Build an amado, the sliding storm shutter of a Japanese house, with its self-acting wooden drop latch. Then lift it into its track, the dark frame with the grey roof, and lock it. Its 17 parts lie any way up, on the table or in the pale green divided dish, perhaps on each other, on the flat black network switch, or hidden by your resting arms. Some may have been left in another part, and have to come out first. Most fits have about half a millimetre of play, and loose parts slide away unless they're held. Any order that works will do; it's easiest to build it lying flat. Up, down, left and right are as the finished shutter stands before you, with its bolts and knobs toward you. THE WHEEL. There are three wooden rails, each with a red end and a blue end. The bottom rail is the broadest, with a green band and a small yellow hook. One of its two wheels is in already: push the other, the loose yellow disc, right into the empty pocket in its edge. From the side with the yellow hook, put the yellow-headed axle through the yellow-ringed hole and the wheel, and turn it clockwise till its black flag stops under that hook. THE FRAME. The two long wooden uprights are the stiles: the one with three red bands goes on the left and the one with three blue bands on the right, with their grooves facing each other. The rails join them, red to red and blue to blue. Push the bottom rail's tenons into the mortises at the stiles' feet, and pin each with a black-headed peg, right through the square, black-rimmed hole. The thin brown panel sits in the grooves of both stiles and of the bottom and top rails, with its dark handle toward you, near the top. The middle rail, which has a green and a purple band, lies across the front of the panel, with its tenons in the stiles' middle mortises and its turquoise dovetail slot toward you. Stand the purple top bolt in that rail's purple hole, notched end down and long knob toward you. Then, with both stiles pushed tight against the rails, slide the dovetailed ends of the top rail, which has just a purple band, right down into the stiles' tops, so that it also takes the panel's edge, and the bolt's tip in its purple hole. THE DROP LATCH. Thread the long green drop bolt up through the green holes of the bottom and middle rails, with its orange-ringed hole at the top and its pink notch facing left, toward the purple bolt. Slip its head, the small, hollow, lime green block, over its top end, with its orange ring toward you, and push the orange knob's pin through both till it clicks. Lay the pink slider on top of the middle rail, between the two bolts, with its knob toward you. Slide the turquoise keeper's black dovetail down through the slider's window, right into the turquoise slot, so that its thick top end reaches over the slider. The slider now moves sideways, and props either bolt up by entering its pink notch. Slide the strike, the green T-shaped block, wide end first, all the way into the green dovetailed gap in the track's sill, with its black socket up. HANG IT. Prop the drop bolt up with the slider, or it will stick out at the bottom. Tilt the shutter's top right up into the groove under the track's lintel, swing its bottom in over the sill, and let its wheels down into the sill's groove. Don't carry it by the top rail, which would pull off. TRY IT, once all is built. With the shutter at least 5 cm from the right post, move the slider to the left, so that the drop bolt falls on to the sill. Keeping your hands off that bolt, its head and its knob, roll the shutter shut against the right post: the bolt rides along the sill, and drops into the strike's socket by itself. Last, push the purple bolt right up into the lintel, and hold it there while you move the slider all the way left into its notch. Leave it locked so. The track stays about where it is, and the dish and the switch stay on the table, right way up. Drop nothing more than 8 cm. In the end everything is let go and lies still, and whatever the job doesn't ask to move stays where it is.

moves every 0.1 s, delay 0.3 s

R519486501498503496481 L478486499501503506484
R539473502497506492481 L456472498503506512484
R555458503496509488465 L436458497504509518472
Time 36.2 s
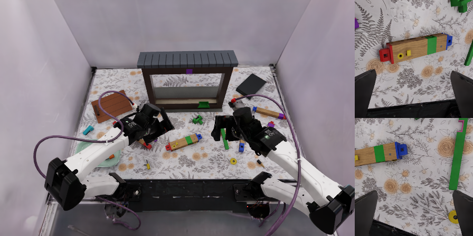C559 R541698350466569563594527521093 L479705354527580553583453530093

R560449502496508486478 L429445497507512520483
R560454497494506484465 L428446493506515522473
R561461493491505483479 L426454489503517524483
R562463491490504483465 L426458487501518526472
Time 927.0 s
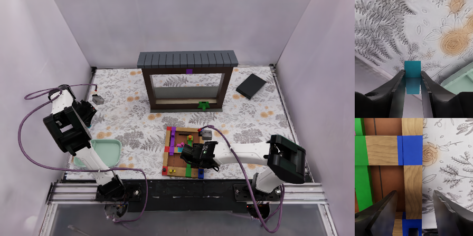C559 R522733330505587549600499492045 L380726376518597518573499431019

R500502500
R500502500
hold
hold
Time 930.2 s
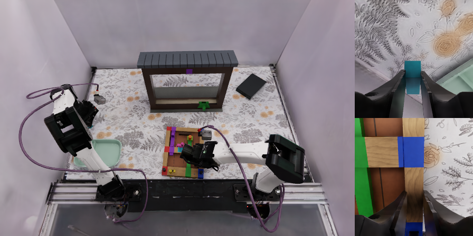C559 R521734330504587549600500492020 L388723374519597516574497433019

R507509494497499497490 L570476464486481499490
R507509494497499497490 L566481467486481500490
R507509494497499497490 L558486472487481501490
R507509494497499497490 L552489476489482502490
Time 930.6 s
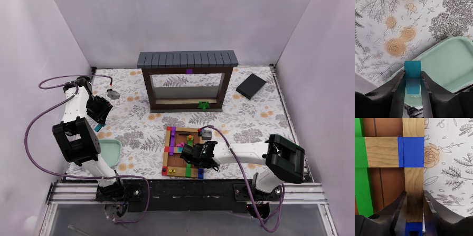C559 R521734330504587549600500492020 L408710368518598513578494438019

R507509495497499497490 L546492480491483502490
R507509494497499497490 L542493484493484503490
R507509495497499497490 L539494487494485503490
R507509494497499497490 L537495490495486504490
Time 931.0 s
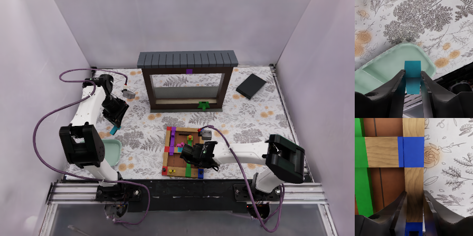C559 R521734330504587549600500492020 L427706362517599504585488448019

R507509494497499497490 L535497493496487504490
R507509494497499497490 L534498496497487504490
R507509494497499497490 L534500499497488504490
R507509494497499497490 L534502502497488504490
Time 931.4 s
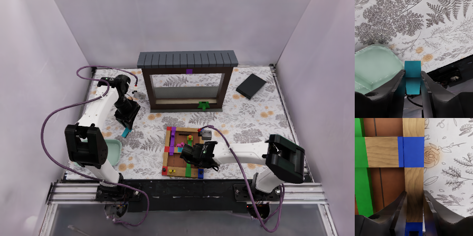C559 R521734330504587549600500492020 L441706359514599500589487457019

R507509494497499497490 L534503504498488504490
R507509495497499497490 L534504505499488504490
R507509495497499497490 L534505506500489504490
R507509494497499497490 L534506508500489504490
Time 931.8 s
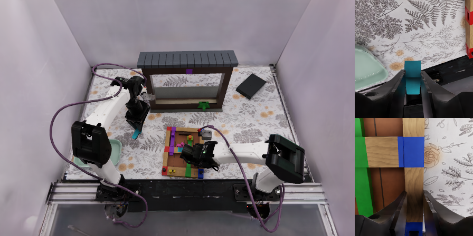C559 R521734330504587549600500492020 L453707357511599496593488465019

R507509494497499497490 L535508510501490503490
R507509494497499497490 L535509511501490503490
R507509494497499497490 L536510512502490503490
R507509494497499497490 L537510513503490503490
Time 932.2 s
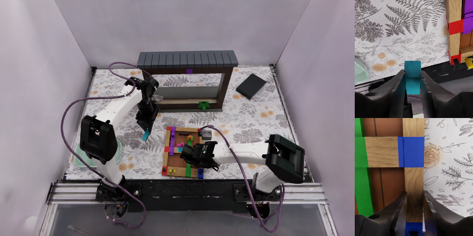C559 R521734330504587549600500492020 L462709357508599494595491471019

R507509494497499497490 L541514515503489504490
R507509494497499497490 L544517516503489504490
R507509494497499497490 L549522519503488504490
R507509494497499497490 L552525519503487504490
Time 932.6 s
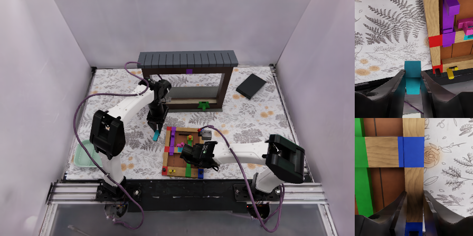C559 R521734330504587549600500492020 L472713358505600492597493477019

R507509495497500497490 L548524519504488504490
R507509495497500497490 L543522518504489503490
R507509495497500497490 L530521515504491503490
R507509494497499497490 L520521512504492502490
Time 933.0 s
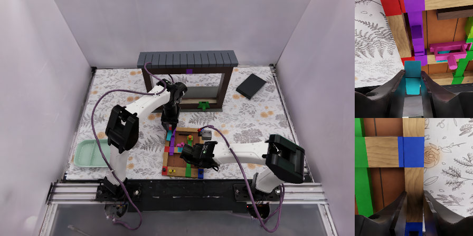C559 R521734330504587549600500492020 L487720362502600492599497484019

R507509494497499497490 L511514509504494502490
R507509494497499497490 L507508508504496501490
R507509494497499497490 L504503506503498501490
R507509494497499497490 L503502505
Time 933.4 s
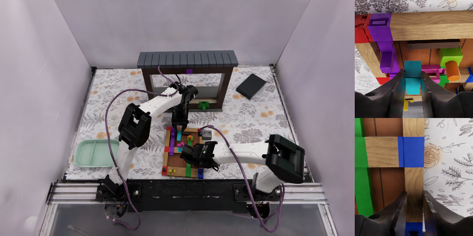C559 R521734330504587549600500492020 L496728364500600493600499491019

R507509494497499497490 L502502505
R507508495497500497490 L502502505
R507509495497500497490 L502502504
R507509495497500497490 L502500504
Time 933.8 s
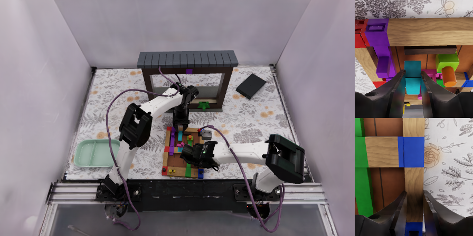C559 R521734330504587549600500492020 L497728365500600494600500493019

R507509494497499497490 L502499503
R507509494497499497490 L501498502
R507509494497499497490
R507509494497499497490
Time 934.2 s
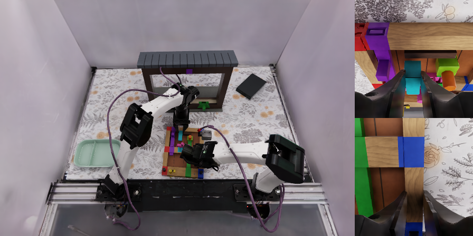C559 R521734330504587549600500492020 L497729366499600496600501494019

R507509494497499497490
R507509494497499497490 L500502497
R507509495497500497490 L500503495
R507509495497500497490 L500504493
R507509494497500497490 L499505490
R507509494497499497490 L498504490
R507509494497499497490 L498501493
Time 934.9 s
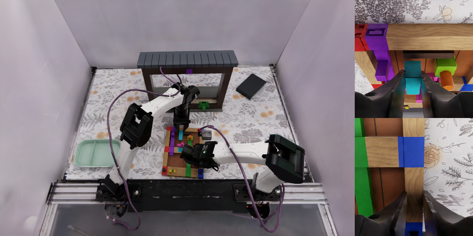C559 R521734330504587549600500492020 L498729366499600497600501494019

R507509494497500497490 L498498496
R507509494497500497490 L497497496
R507509494497500497490 L497497496
R507509495497500497490 L497497496
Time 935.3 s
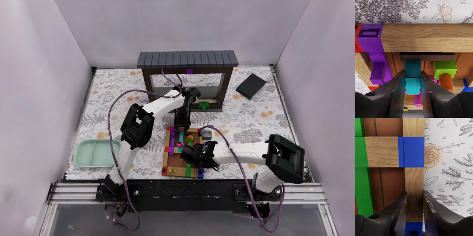C559 R521734330504587549600499492020 L498731365499600496600501493019

R507509495497500497490 L497497496
R507509495497500497490 L497497497
R507509494497499497490 L498497498
R507509494497499497490 L499496499
R507509494497499497490 L500495500
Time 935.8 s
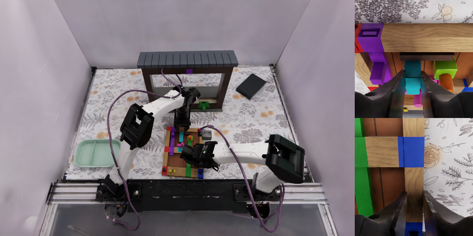C559 R521734330504587549600499492020 L498731364499600496600501493019

R507509494497500497490 L500496500
R507509494497500497490 L500498500
R507509494497500497490
R507509495497500497490
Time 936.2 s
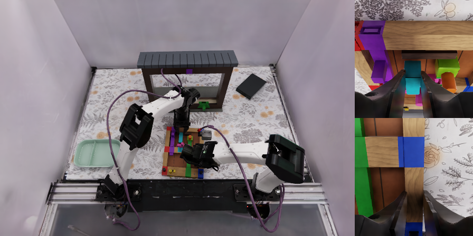C559 R521734330504587549600499492020 L497731364499600496600501493019

R507509495497500497490
R507509495497500497490 L500503500
R507509494497499497490 L500505500
R507509494497499497490 L500506500
R507509494497500497490 L501507500
R507509494497500497490 L501505501
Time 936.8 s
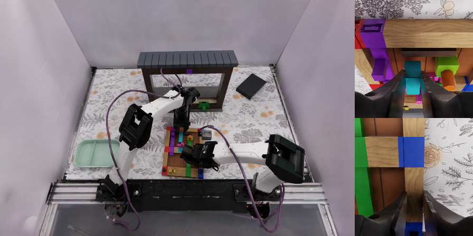C559 R521734330504587549600499492020 L497730364499600496600501493019

R507509494497500497490 L501504501
R507509495497500497490 L501503501
R507509495497500497490 L501503501
R507509495497500497490 L501502501
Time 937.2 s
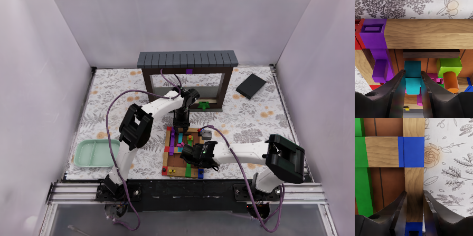C559 R521734330504587549600499492020 L497731363498600496600501493019

R507509494497499497490 L501502501
R507509494497499497490 L501502501
R507509494497499497490 L501502501
R507509494497500497490
R507509494497500497490
R507509494497500497490
R507509495497500497490
R507509495497500497490
R507509495497500497490
R507509494497499497490
R507509494497500497490
R507509494497500497490
R507509494497500497490 L501503500
R507509494497500497490 L501505501
R507509495497500497490 L502507501
R507509495497500497490 L502508500
R507509495497500497490 L501507500
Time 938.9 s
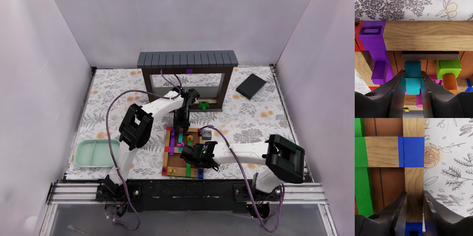C559 R521734330504587549600499492020 L497732364499600496600501493019

R507509494497499497490 L500505499
R507509494497499497490 L500504498
R507509494497500497490 L499504498
R507509494497500497490 L499504497
